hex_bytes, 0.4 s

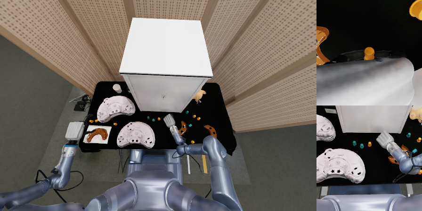R 126 868 201, 28 94 18, -57 2 82, 16, tips 7 102 105, -7 121 136, -14 88 86, -30 82 72, -47 87 67. L -444 656 127, 33 82 46, -13 -45 88, 94, tips -15 83 138, -11 163 139, 8 84 88, 24 83 75, 41 91 65. Camera 901, 2 93 37, 100 -2 0

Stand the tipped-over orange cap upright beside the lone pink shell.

8FC7EB73E701B5F864FFF800800800800800800800800800800800800800800800800800800800800800000800800800800800800800800800800800800800800800
